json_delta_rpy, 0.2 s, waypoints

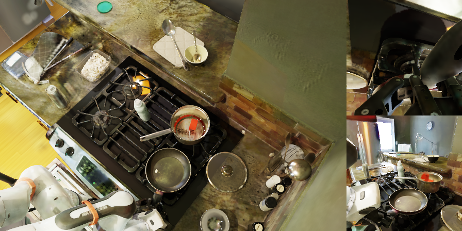R 253 -287 90, 62 19 -76, -33 95 -3, 25. Camera 153 -486 1297, 34 30 -89, 64 -77 -1

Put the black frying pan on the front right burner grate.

{"arm": {"position": {"x": 1.0, "y": 5.7, "z": -6.3}, "rotation": {"roll": 1.2, "pitch": 0.6, "yaw": 0.9}, "grip": 0.00}}
